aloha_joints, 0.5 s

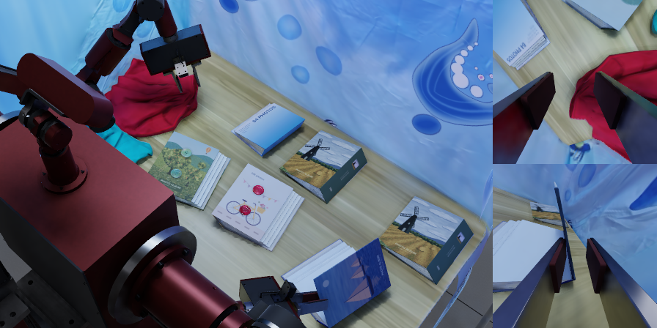R joints 91 -82 -142 -128 -74 97 31, 269 -335 106, 80 -56 -20, -43 -78 45, 22. L joints -130 -91 113 -104 -33 127 84, 528 284 132, 8 -24 -97, -79 58 -21, 42. Camera -256 -593 1300, 46 40 -79, 65 -76 0
[-2.260, -1.585, 1.978, -1.820, -0.568, 2.220, 1.458, 0.46, 1.580, -1.438, -2.484, -2.239, -1.298, 1.693, 0.540, 0.24]

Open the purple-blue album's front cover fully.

[-2.261, -1.581, 1.975, -1.817, -0.570, 2.219, 1.462, 0.46, 1.573, -1.411, -2.359, -2.360, -1.189, 1.723, 1.006, 0.27]
